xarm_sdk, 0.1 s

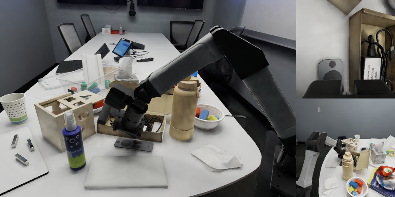R 462 120 25, 50 -19 -85, 38 -83 41, 0. Camera 111 554 458, 51 -74 -44, -82 -58 3
arm.set_servo_cartesian([462.2, 120.2, 25.2, 154.2, -19.9, 33.7])
arm.set_gripper_position(0)

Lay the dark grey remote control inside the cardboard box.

arm.set_servo_cartesian([454.7, 128.2, 15.9, 155.0, -18.7, 32.8])
